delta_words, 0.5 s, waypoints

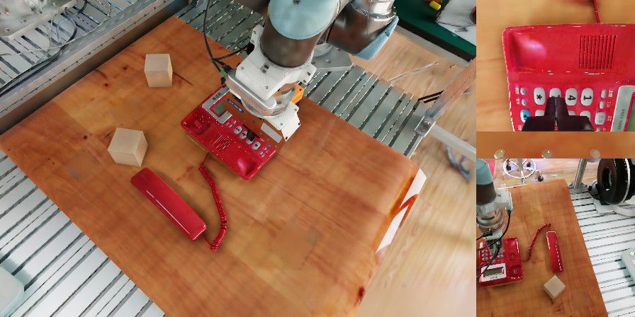R 49 593 392, -12 99 10, -76 -15 63, 0. Camera 653, 3 87 49, 100 -3 0

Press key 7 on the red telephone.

R down 5
